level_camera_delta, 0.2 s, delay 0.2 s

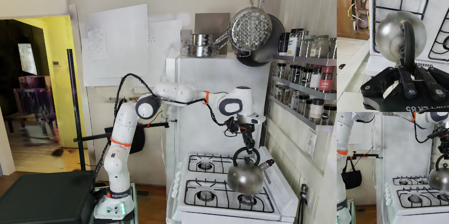R 427 524 1060, 18 98 -1, 2 0 100, 17. Camera 795, 0 28 96, 100 0 0

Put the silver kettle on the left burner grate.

R498498502500500500483
